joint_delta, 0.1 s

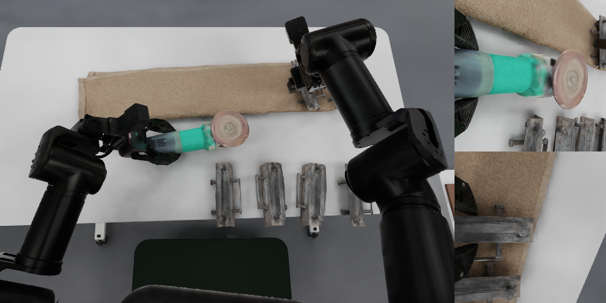R joints -69 -14 56 -38 -52 70 -15, 625 -274 26, 31 -22 -92, 23 -93 29, 41. L joints -13 23 -17 -94 -18 22 -72, 446 92 22, 15 -71 -69, -98 -20 0, 59. Camera 152 -2 858, 31 -5 -95, -1 -100 4

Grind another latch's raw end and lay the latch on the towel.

R500501500499500498499504 L500500500500500500500458
